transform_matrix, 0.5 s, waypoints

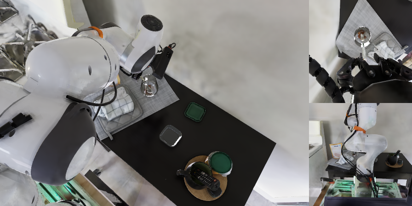R 590 189 168, -2 24 -97, -95 -30 -6, 46. Camera 232 -205 912, 35 29 -89, 64 -77 -1
matrix: 0.310 -0.951 -0.016 0.590 -0.922 -0.304 0.238 0.189 -0.231 -0.059 -0.971 0.168; gripper: 0.046

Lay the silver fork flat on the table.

matrix: 0.308 -0.952 0.007 0.600 -0.919 -0.295 0.263 0.197 -0.248 -0.087 -0.965 0.151
